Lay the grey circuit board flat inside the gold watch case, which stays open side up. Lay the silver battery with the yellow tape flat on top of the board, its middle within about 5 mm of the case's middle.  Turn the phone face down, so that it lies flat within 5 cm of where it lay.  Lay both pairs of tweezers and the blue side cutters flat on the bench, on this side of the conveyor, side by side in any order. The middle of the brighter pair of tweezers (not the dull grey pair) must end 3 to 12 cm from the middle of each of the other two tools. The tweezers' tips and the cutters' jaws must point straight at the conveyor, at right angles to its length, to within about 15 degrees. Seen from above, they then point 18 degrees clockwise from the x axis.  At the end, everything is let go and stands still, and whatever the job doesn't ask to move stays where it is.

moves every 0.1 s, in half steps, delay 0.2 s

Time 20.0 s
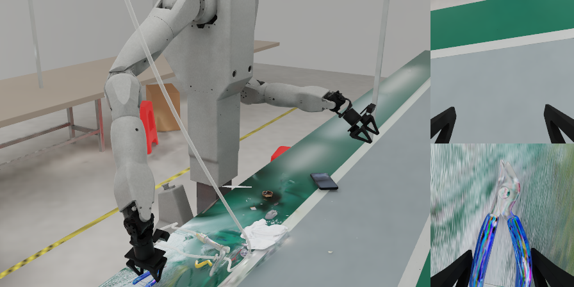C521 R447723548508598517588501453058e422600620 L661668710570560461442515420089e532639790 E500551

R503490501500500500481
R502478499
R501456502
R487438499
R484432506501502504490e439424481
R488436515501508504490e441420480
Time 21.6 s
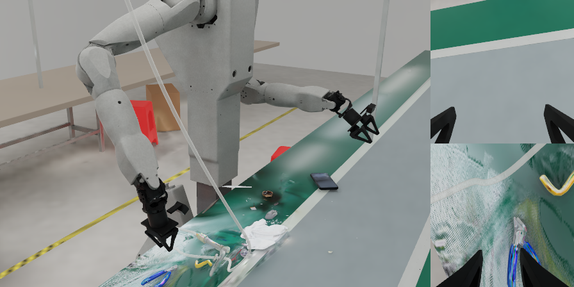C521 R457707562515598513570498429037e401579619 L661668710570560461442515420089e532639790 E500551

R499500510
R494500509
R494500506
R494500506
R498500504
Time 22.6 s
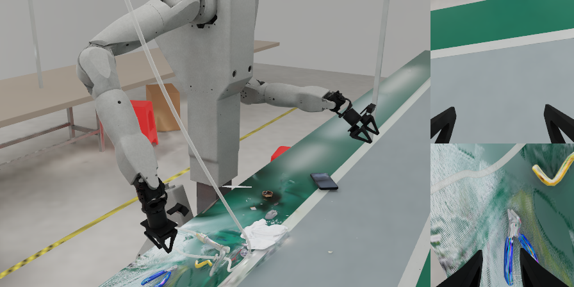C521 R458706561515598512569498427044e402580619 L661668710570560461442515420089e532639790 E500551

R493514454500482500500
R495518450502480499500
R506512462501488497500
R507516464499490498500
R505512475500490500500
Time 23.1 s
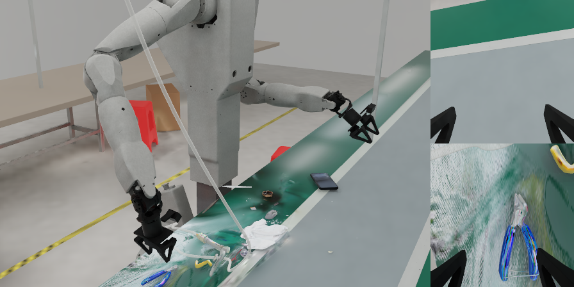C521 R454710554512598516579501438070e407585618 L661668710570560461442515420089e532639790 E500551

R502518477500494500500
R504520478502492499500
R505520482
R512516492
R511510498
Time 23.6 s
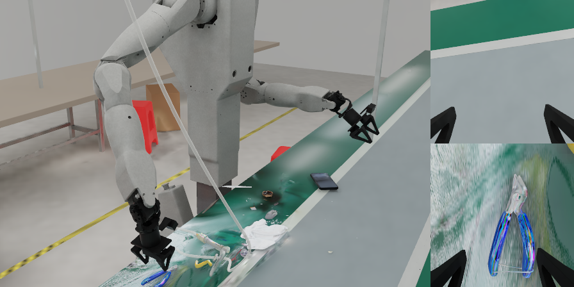C521 R452714549509598518584502445070e414592618 L661668710570560461442515420089e532639790 E500551

R506508498
R503504498
R503502498
hold
hold
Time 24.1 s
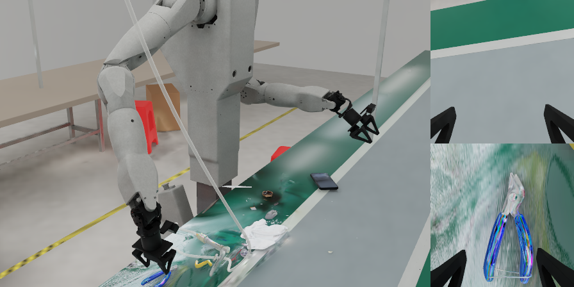C521 R453716549509598518584502445070e417594618 L661668710570560461442515420089e532639790 E500551

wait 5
R502500496
R502502496
R504508492499500498500
R504514492499502498500
R504520495
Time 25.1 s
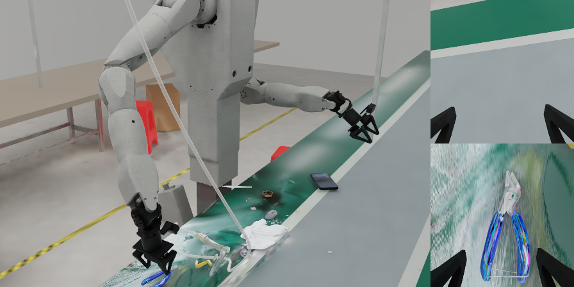C521 R454716548510598517584501445070e418595618 L661668710570560461442515420089e532639790 E500551

R506524498
R506526501
R506524501
R503518501
R502512499
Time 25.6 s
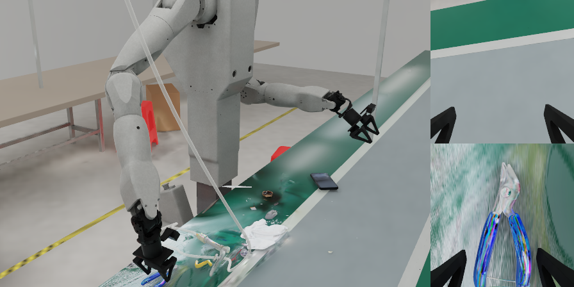C521 R454721547510598517583501445070e424599618 L661668710570560461442515420089e532639790 E500551

R502504499499500498468
R502504499497502499467
R506504498496502498481
R504502495496504498482
R504498495496504498482
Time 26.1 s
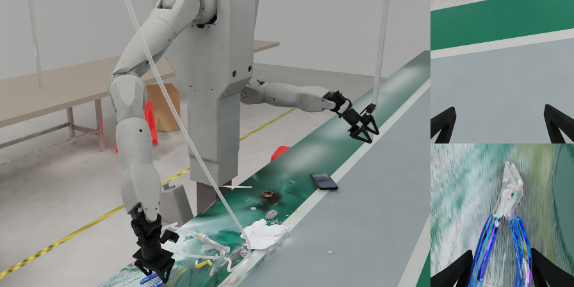C521 R454723547510598518584502446058e426601619 L661668710570560460442515420089e532639790 E500551

R504496495
R503480498
R502462499
R496444501
R485434496
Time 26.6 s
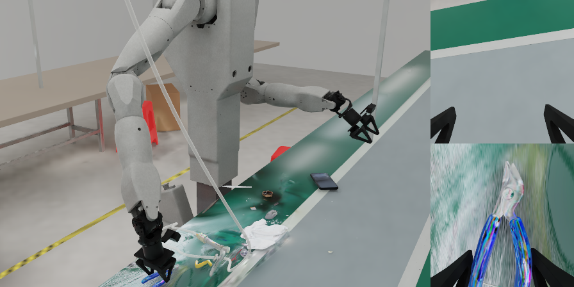C521 R456721548511598517583500444057e423599619 L661668710570560460442515420089e532639790 E500551

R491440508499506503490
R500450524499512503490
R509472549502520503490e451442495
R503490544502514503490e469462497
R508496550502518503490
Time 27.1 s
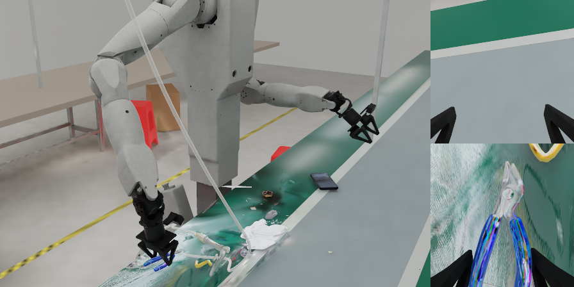C521 R458708549513598515578499438057e411587617 L661668710570560460442515420089e532639790 E500551

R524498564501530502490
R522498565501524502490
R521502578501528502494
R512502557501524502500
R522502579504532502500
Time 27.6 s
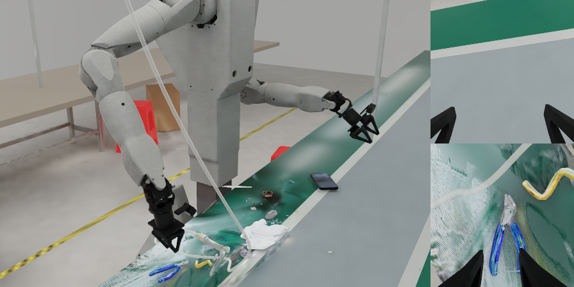C521 R464706563516598512563499422036e403581618 L661668710570560460442515420089e532639790 E500551

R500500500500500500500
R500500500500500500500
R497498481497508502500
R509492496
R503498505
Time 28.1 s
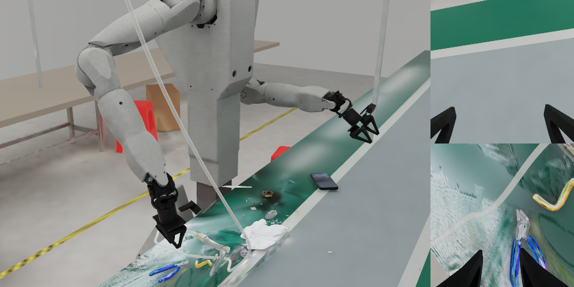C521 R466707569516598509552499415037e400580620 L661668710570560460442515420089e532639790 E500551

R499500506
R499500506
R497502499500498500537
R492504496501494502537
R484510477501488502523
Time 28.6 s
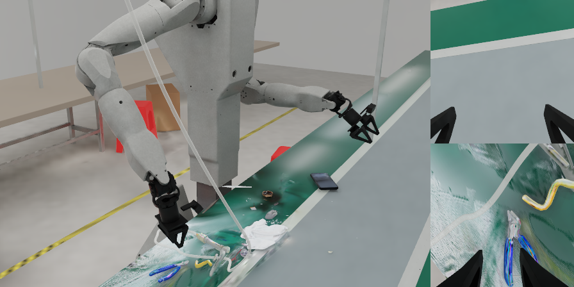C521 R467706568518598509551498414044e400580620 L661668710570560460442515420089e532639790 E500551

R479512459498484501505
R480516441497482502500
R481522443498480501500
R486524451499484498500
R491526462500488500500
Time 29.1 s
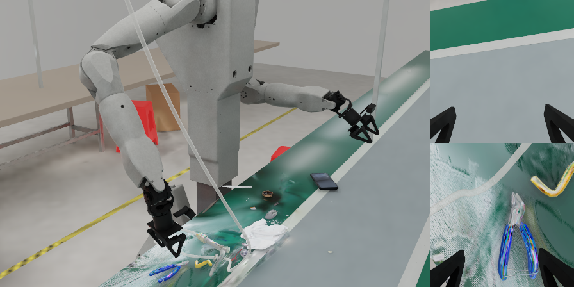C521 R461710562514598512563501422074e404583619 L661668710570560460442515420089e532639790 E500551

R497522478
R505518487
R504510495
R503508498
R499504498
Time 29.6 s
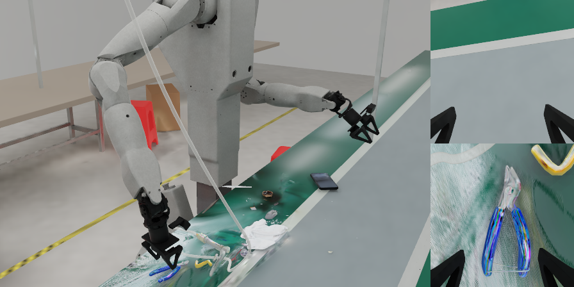C521 R459716556513598513569501427074e410590620 L661668710570560460442515420089e532639790 E500551

hold
hold
hold
R502502496
R501504494
R503510493497498499500
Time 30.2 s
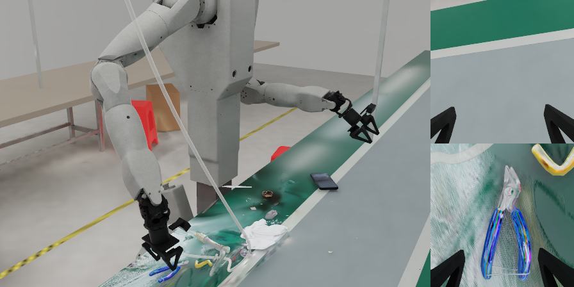C521 R459716556513598513569501427074e411591620 L661668710570560460442515420089e532639790 E500551

R502514492
R502518496
R502520499
R503520501
R503522501
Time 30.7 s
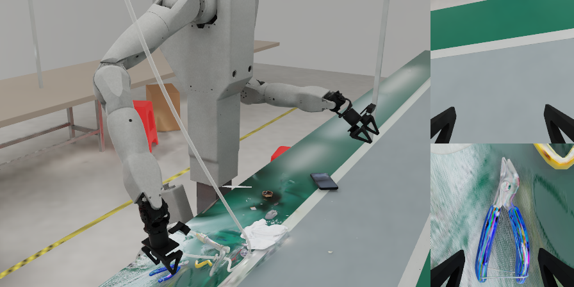C521 R459719555512599512569500428074e413594620 L661668710570560460442515420089e532639790 E500551

R504516499
R503512498
R502506496
R502504496
R502504499
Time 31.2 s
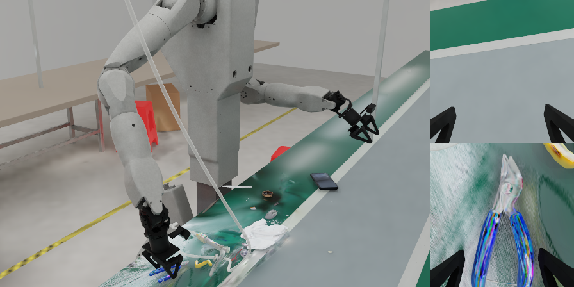C521 R459723555512598513570501428074e416597621 L661668710570560460442515420089e532639790 E500551

R502504499
R502504499
R503504498
R502504499
R502504499
R502504499
R502504499
R501504497
R502504499
R502504499
R502504499
R502504499
R502504499497502499460
R502504499499502498460
R507504493495502496460
R504504495496502498460
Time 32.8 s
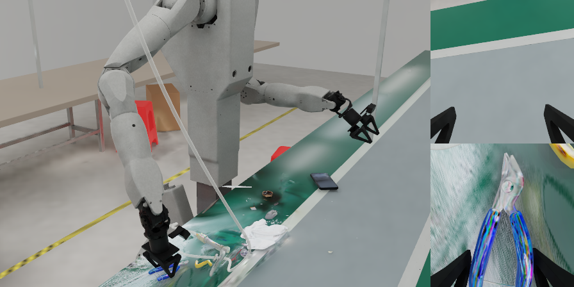C521 R458723555511598514570502429060e416597621 L661668710570560460442515420089e532639790 E500551

R504504495496502498460
R507504496496502498460
R505502497
R504500495
R504496495
R504492492
R504492495
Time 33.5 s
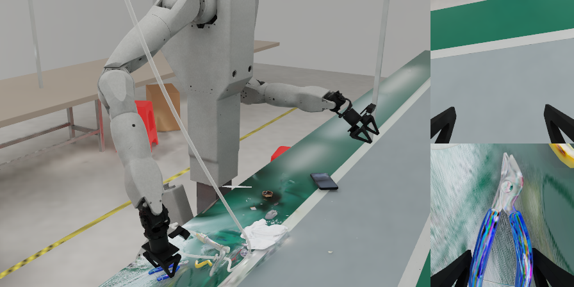C521 R458723555511598514570502428059e416597621 L661668710570560460442515420089e532639790 E500551

R502492496
R502492496
R503494498
R502494499
R498494501
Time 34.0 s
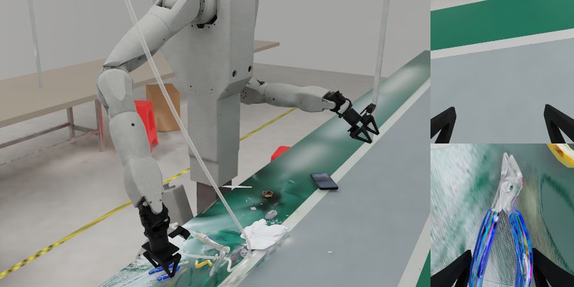C521 R459723555512599511569500428059e415597621 L661668710570560460442515420089e532639790 E500551

R497496499
R494498499
hold
hold
R500494500
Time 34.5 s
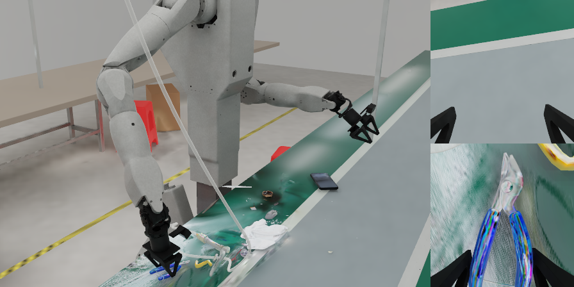C521 R459722555513599512569500428059e415596621 L661668710570560460442515420089e532639790 E500551

R498492501
R500480500
R498470501
R497460499
R496456501
R500462510501504502490
